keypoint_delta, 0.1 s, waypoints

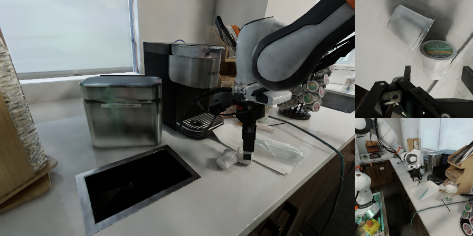R 223 304 424, 13 99 -6, 35 1 94, 73. Camera 351, 2 43 90, 100 -4 0

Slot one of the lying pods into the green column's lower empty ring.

R502524500498501506495499498
